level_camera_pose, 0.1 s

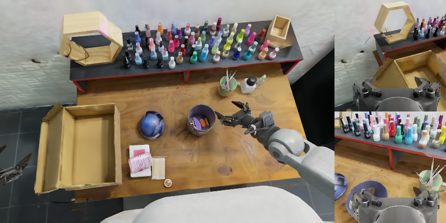R 235 879 333, -43 64 64, 85 5 52, 89. L -470 714 124, 22 59 78, 96 0 -27, 89. Camera 1070, 0 94 34, 100 0 0
R559720333457564564585505552089 L382678281522559578596500473089

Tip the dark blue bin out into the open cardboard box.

R555725331458567561585506552089
